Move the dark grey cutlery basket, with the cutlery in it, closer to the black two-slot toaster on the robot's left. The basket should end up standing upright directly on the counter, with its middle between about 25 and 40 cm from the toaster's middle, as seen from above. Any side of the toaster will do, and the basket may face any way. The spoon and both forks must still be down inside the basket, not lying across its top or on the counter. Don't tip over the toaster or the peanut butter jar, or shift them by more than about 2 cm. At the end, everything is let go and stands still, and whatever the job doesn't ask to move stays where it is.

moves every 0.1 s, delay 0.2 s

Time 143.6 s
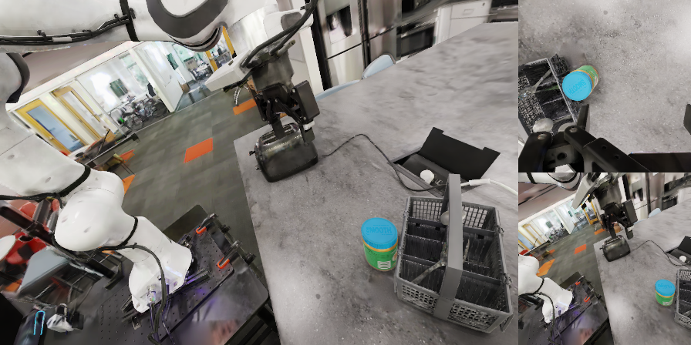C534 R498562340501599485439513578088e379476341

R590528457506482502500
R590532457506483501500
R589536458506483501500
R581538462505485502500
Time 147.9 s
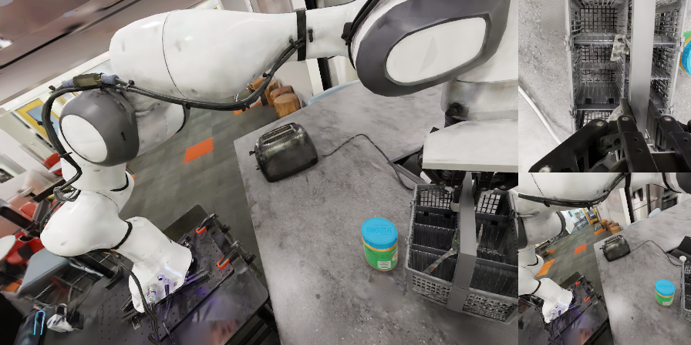C534 R552586312504600500415503552017e432516336

R493436497497503501490
R494454496497503502490
R496473494497503502490
R498485493497503501490
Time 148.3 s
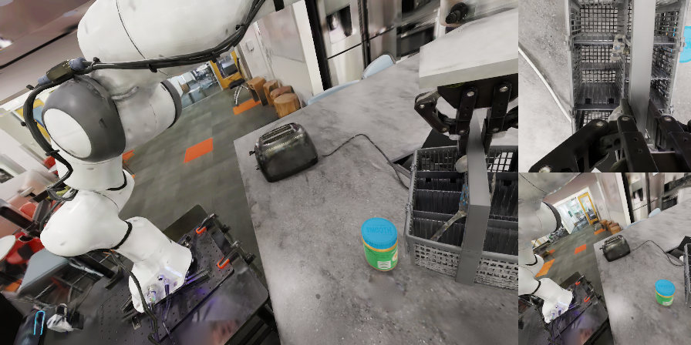C534 R550564314505600500415504552017e431514335

R500492493497503501490
R499494493497503501490
R499492493497502501490
R499491493497502501490
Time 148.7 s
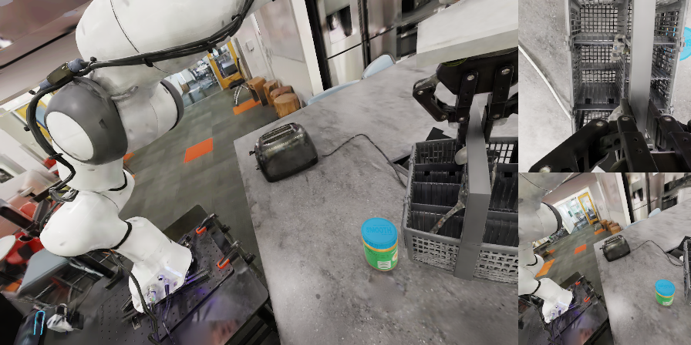C534 R550564313505600499415504552017e431515335

R500490495
R501490497
R502492500
R501495501
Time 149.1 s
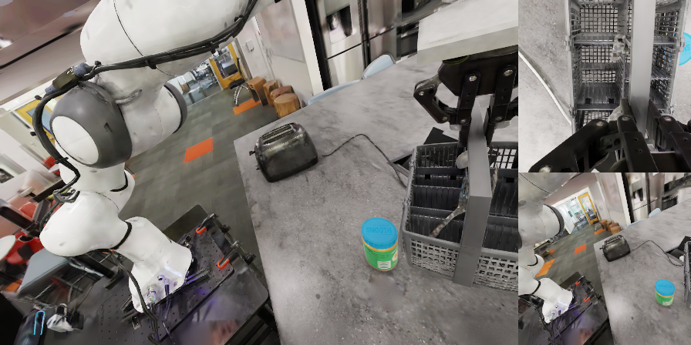C534 R550563312503600497416504553017e432516334

R501498502
hold
hold
hold
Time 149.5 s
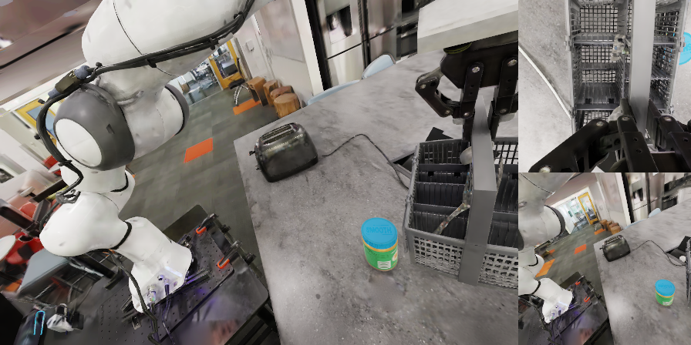C534 R550561312504600497416505553017e433517334

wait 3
R496500506
R494500513
R486500529
R480498543
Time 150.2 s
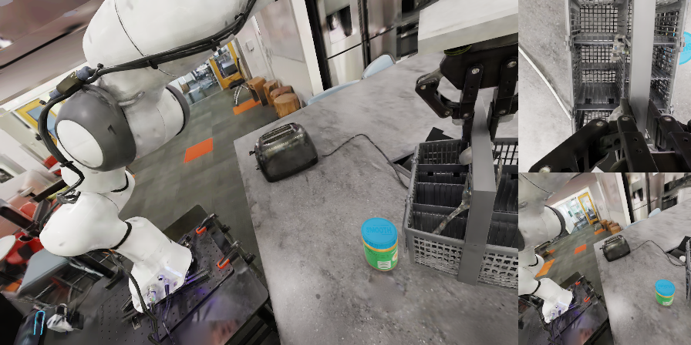C534 R550562312503600497416505553017e432516335

R470497561
R460497572
R453498576502501501490
R449500576503501502490
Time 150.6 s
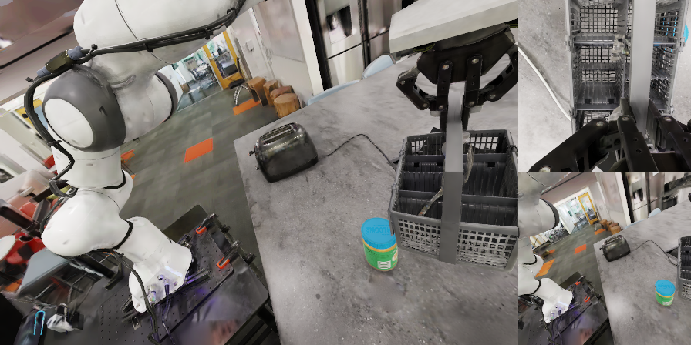C534 R547561330504600496415506553017e425506343

R447501573503501502490
R449502570
R451505569502500501490
R452508569
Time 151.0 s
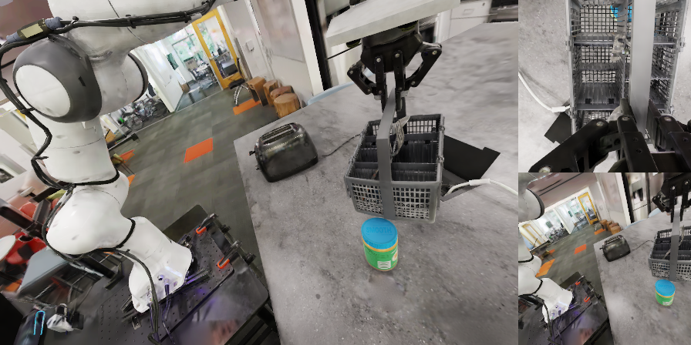C534 R537561352501600498415502553017e417496350

R454519565502501500490
R457529561
R462547549
R467560538
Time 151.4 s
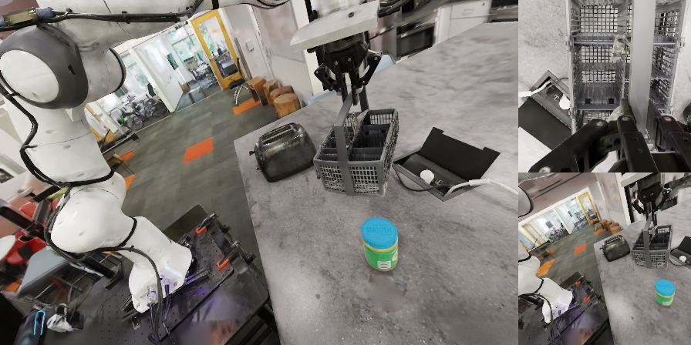C534 R526564374499600499415500553017e409491354

R474570522
R480575510
R486568500
R491561496
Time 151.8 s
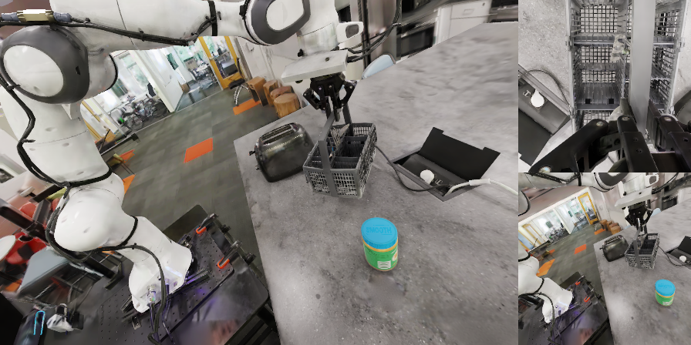C534 R520583386499600499415500553017e407490357

R494545495
R495533497
R496520498
R496513498
